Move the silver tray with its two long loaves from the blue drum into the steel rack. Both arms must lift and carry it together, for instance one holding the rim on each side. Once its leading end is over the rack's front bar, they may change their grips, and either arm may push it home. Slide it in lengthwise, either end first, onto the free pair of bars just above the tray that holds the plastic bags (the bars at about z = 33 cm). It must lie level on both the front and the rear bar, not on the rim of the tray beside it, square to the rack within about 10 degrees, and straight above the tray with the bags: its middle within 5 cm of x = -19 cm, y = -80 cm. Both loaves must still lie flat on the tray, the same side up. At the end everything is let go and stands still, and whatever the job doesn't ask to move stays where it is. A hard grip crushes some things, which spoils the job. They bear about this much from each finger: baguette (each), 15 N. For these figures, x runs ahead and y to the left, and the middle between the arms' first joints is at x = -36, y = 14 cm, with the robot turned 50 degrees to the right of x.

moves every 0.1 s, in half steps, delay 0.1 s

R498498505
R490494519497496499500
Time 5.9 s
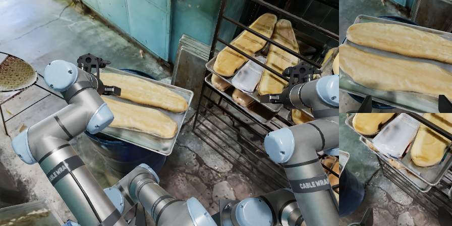C559 R603664362503587549600499495087 L439665371505587549600499492087

R475488538494490496500
R458480566492482494500
R439476596488474491500
R417474625485466488500
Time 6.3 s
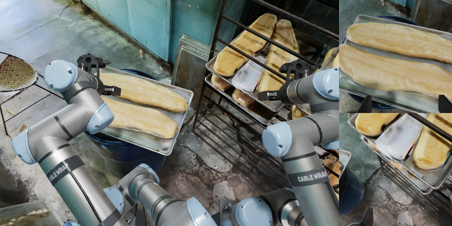C559 R600663366502588548600498499087 L439665371505587549600499492087

R397478653483458487500
R375488680479452484500
R355504700478446485500
R381510661481458488500
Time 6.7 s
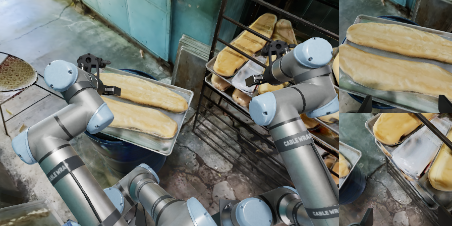C559 R589660383500591542599493515087 L439665371505587549600499492087

R366528671481454488500
R349550683478450487500
R323576705476442485500
R353568665481454488500
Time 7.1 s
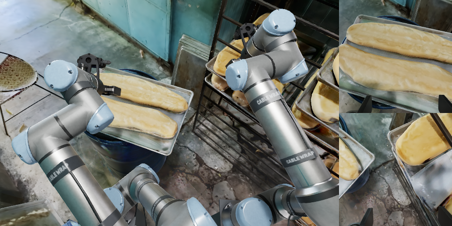C559 R572663405498594533593490535087 L439665371505587549600499492087

R336594671479450488500
R321622672477446489500
R357602636482458492500
R338632642480452492500
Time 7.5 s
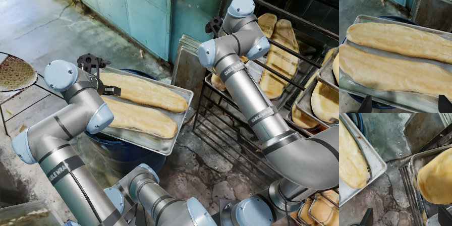C559 R550675429497597522581490558087 L439665371505587549600499492087

R327658640480450490500
R360632609483460493500
R345660608483456493500
R339680602481454494500
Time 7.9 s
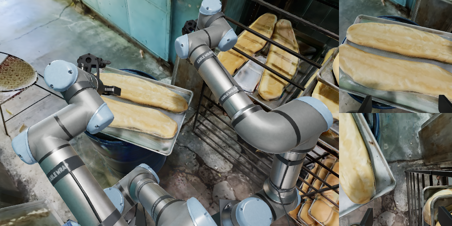C559 R534690442496599515570492571087 L439665371505587549600499492087

R373648577485462495500
R365668574483460495500
R366680565483460495500
R363694557482458496500
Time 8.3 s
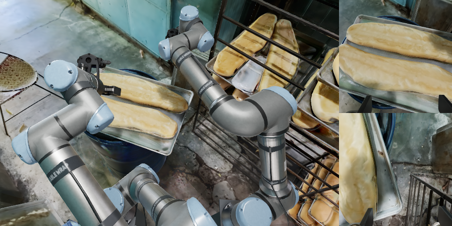C559 R515712454497600507555496583087 L439665371505587549600499492087

R368696547483458495500
R383682535484462497500
R407654525486470496500
R431614516490478497500
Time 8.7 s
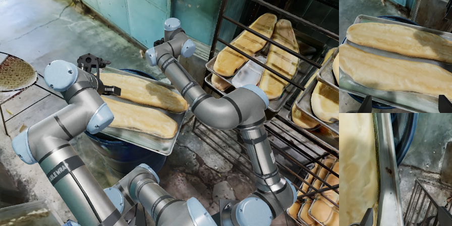C559 R501732459498600500542501591087 L439665371505587549600499492087

R457574509493486498500
R474544505497492499500
R486522503
R494512500
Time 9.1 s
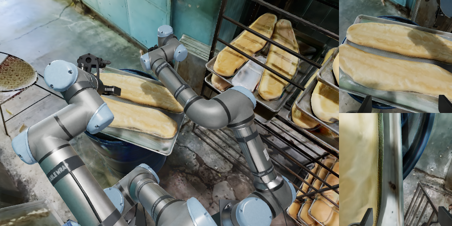C559 R495743461499600497535504593087 L439665371505587549600499492087

R496506501
hold
hold
hold
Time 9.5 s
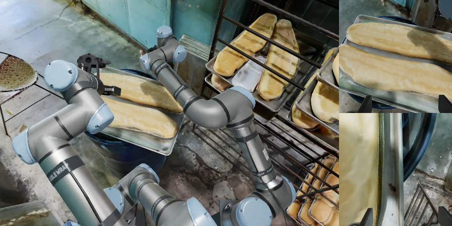C559 R494743461499600497535503594087 L439665371505587549600499492087

L496502501
L490512508500496500500
L478526516500490500500
L463544526499482498500
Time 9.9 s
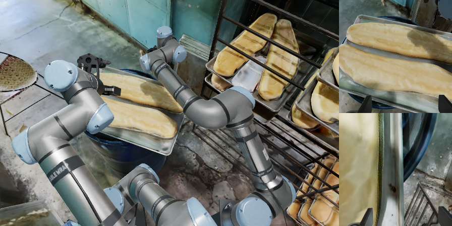C559 R494744461499600497535503594087 L439665371505587549600499492087

L447564536497474499500
L435582544497468497500
L425600552499462496500
L418616555499456496500
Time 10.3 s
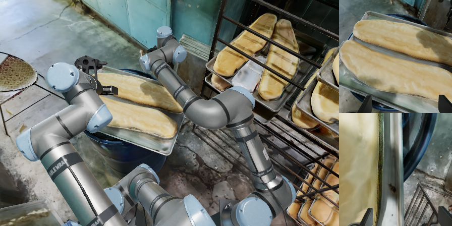C559 R494744461499600497535503594087 L433672375501587549600498502087

L416632555501450496500
L414646552503444497500
L417656547505440496500
L422662536507436495500
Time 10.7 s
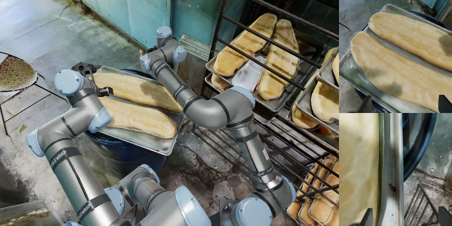C559 R494744461499600497535503594087 L422689383491587548597496525087

L431666527511432494500
L439666513513430495500
L449664501515430495500
L460658489518430496500
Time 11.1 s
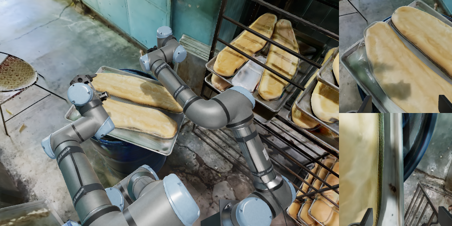C559 R494744461499600497535503594087 L413709386479586547586493550087

L468648475520432495500
L478636463523432494500
L488622453523436494500
L495608444525438493500
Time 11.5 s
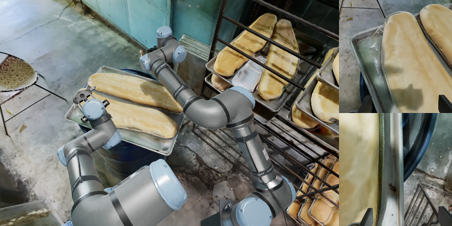C559 R494744461499600497535503594087 L410725384469583547571487570087

L500594441526442495500
L505580437526446495500
L508564438524452496500
L510552439522458496500
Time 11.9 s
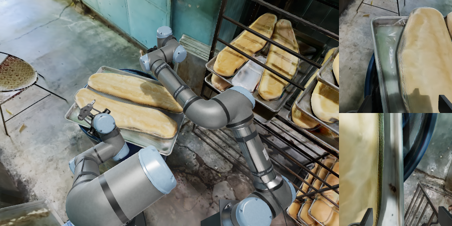C559 R494744461499600497535503594087 L409737377459579546551477583087

L510538445518464498500
L509528454516472497500
L507520466512480498500
L505512479508488499500
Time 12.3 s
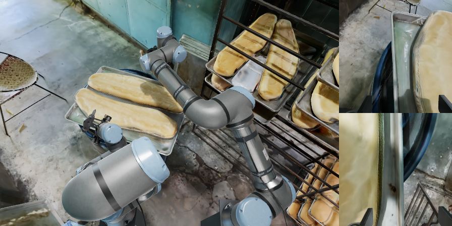C559 R494744461499600497535503594087 L410742370453575546537470588087

L502508489504492499500
L502504493
hold
hold
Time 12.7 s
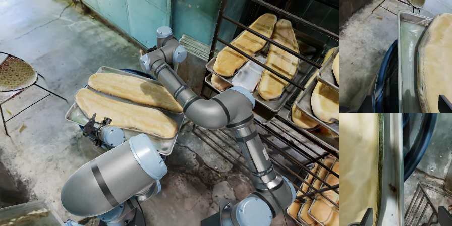C559 R494744461499600497535503594087 L411743368452575546533467589087

hold
hold
hold
hold
R497504499500500500460 L495506504500500500460
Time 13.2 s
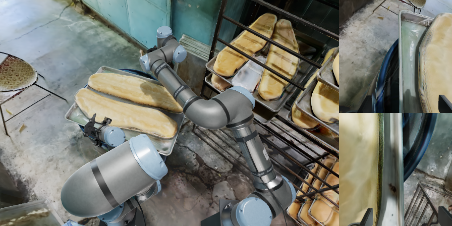C559 R494744461499600497535503594087 L411743368451575545533467589087

R497510499500500500460 L490512508500500500460
R495516498500498500460 L485518512500500500460
R497524497 L481524513
R496530495498498501460 L478528516501500502460
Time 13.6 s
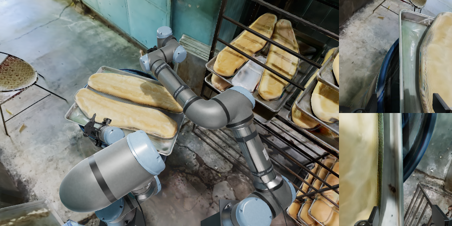C559 R494744461499600497535503594066 L410745369452575545533468589068

R496534495498498501467 L476530517501500502465
R497538497498500501479 L477532519501500502478
R497542497498500501479 L477532519500500500479
R499540496499500498489 L481528517502500499487
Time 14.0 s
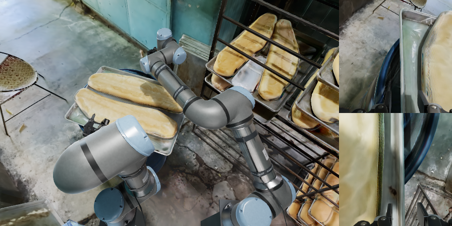C559 R494747461498600497534503594032 L408748370451575545533468589034

R499538496 L480526516
R499536496 L482524515
R499536496 L482522515
R499532496 L486518514
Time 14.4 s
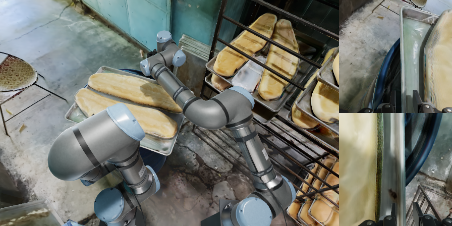C559 R493751461499600497535503594026 L405752372451575545533467589026

R501532497 L486518514
R501530497 L487516511
R501530497 L487516511
R501528497 L489514510
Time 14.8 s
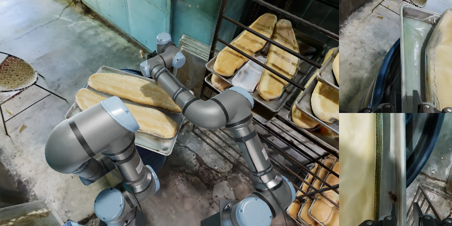C559 R493753460499600497535503594026 L404754374451575546533467589026

R501528497 L489514510
R501526496 L491512510
R501522496 L492510507
R501522496 L492508507
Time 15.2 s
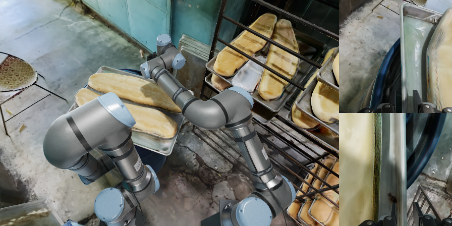C559 R493755460499600497535503594026 L403756375451575546533467589026

R501520497 L492508507
R501520497 L494508506
R501520497 L494506506
R501520497 L493506505
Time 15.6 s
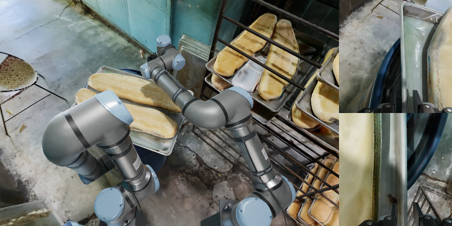C559 R493756460499600497535503594026 L402757375451575546533467589026

R501518497 L493506505
R501518497 L493506505
R501518497 L493506505
R501518497 L494506506
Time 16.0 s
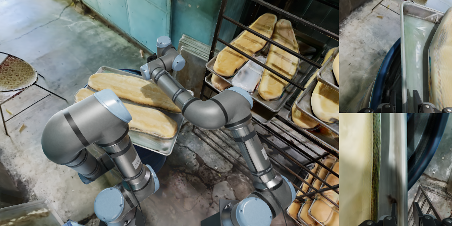C559 R493758460499600497535503594026 L402757376451575546533467589026

R501518497 L494506506
R501518497 L494506506
R501518497 L496506506
R501518496 L495506504
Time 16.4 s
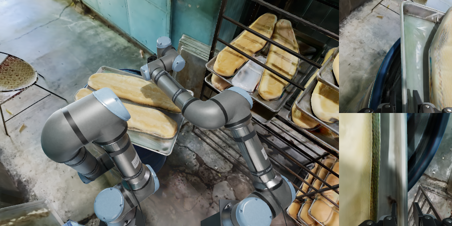C559 R493759460499600497535503594026 L401758376451575546533467589026

R501516496 L495504504
R501514496 L497504503
R501512497 L497502503
R501512497
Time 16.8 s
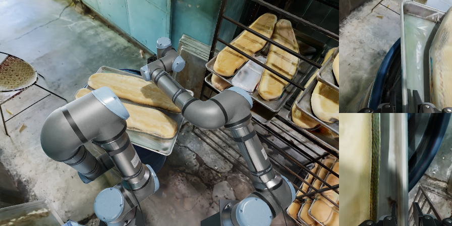C559 R493759460499600497535503594026 L401759377451575546533467589026

R501510497
R501508497
R499504498
hold
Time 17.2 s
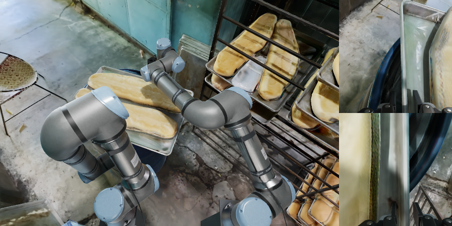C559 R493761460499600497534503594026 L400759377451574546533467589026

hold
hold
hold
R501498502500500500473 L500500500498498501474
R501500502500500500473 L500502500498498501474
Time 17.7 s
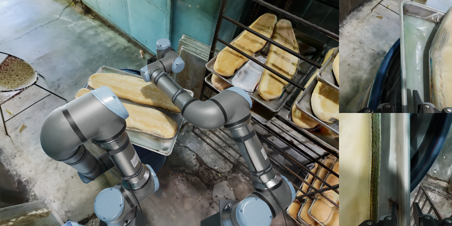C559 R493761460499600497534503594026 L400759377451574546533467589026

R501500502500500500473 L500502500498498501474
hold
R501500502501500502486 L500500500500500500485
R498500501499500503487 L501498504502502499492
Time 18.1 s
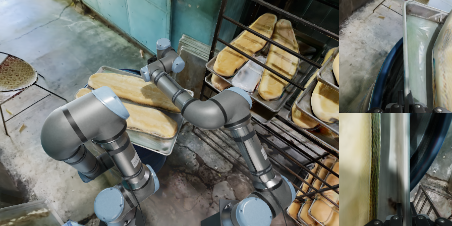C559 R494761460500600497535503594012 L400759377451575544532468589008

R497500499499500503487 L501498502502502499492
R497500499501500502487 L501498502502502499492
hold
hold
